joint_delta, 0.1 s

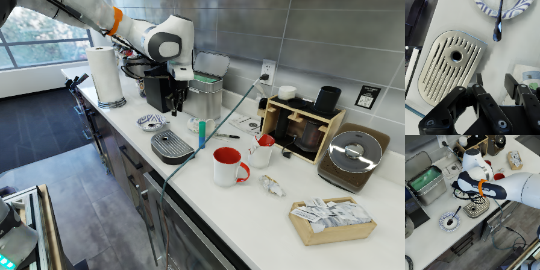R joints -5 17 9 -101 6 117 66, 630 66 149, -4 14 -99, 91 41 3, 39. Camera 241 -588 511, 53 66 -54, 78 -62 1

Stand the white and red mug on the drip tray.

R474500493525484460407501
